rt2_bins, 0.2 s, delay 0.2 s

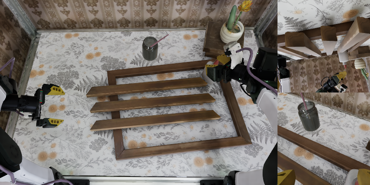R 431 -262 186, 67 60 -44, 62 -78 -11, 62. L 274 305 142, 14 -77 -62, 99 7 14, 93. Camera -5 -5 855, 43 3 -90, 1 -100 -3

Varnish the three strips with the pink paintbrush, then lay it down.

0 139 163 117 135 133 128 84 128 128 128 128 128 128 1
